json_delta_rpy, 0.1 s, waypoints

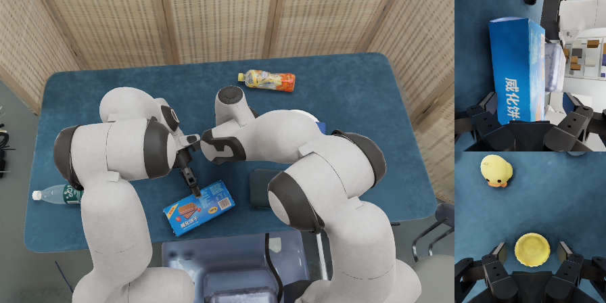R 513 58 24, 1 0 -100, -88 47 -1, 67. L 315 158 56, -79 -45 -41, -37 -19 91, 85. Camera -16 55 1151, 41 1 -91, 4 -100 1

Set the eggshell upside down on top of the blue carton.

{"right": {"position": {"x": -0.4, "y": 1.5, "z": 1.6}, "rotation": {"roll": 0.0, "pitch": 0.4, "yaw": 0.1}}, "left": {"position": {"x": 15.7, "y": 8.6, "z": 6.0}, "rotation": {"roll": -0.1, "pitch": 1.1, "yaw": -0.4}}}
